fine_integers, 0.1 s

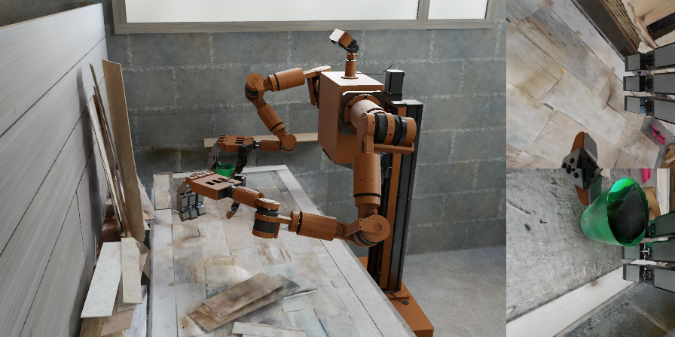R 452 -290 55, -4 10 -99, -49 87 10, 65, tips -131 -47 137, -174 -127 129, -145 -151 129, -120 -176 117. L 523 289 119, -14 3 -99, 99 -3 -14, 78, tips -133 51 135, -170 140 127, -146 168 126, -118 191 115. Camera 564 1836 851, -10 -93 -34, -99 11 0
45185,-28982,5512,7878,-30268,-1658,6545,-13084,-4696,13680,-17443,-12656,12947,-14479,-15101,12938,-11987,-17601,11721,52326,28939,11858,-21660,-21068,1135,7757,-13336,5083,13537,-17006,13957,12743,-14573,16831,12641,-11780,19126,11496

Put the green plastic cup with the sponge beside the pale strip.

45249,-28850,5810,7909,-30297,-1661,9122,-13008,-4209,14030,-18982,-13830,12885,-16756,-16883,12479,-14193,-19440,11185,52330,28952,11856,-21657,-21069,1132,7662,-13283,5076,13555,-16941,13903,12767,-14548,16809,12651,-11758,19105,11505
